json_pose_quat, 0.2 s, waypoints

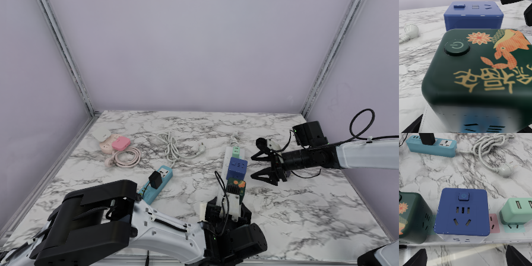R 303 -192 94, 20 82 -53, 97 -24 0, 75. L 215 -102 18, 91 -22 -35, -24 -97 -1, 79. Camera -90 1 575, 76 -1 -65, 0 -100 2
{"right": {"position": [0.303, -0.192, 0.094], "rotation": [0.298, -0.689, -0.540, -0.382], "gripper": 0.075}, "left": {"position": [0.215, -0.102, 0.018], "rotation": [0.063, 0.815, -0.100, 0.568], "gripper": 0.079}}

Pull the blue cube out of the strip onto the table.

{"right": {"position": [0.311, -0.176, 0.088], "rotation": [0.295, -0.690, -0.541, -0.378], "gripper": 0.076}, "left": {"rotation": [0.059, 0.814, -0.098, 0.569], "gripper": 0.038}}
